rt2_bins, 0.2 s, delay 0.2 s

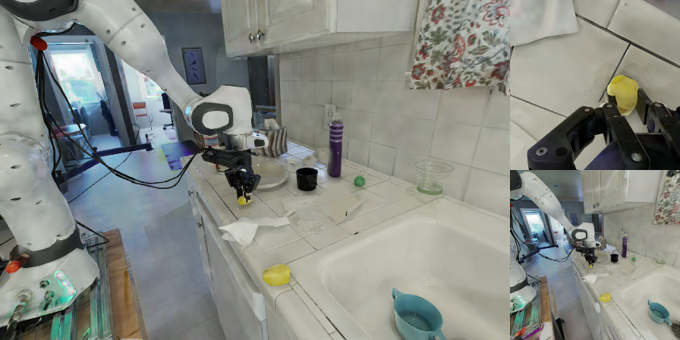R 502 -58 236, 0 0 -100, -32 95 0, 26. Camera 172 -698 614, 47 80 -37, 84 -53 -7

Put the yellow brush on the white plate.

0 128 128 127 128 128 128 178
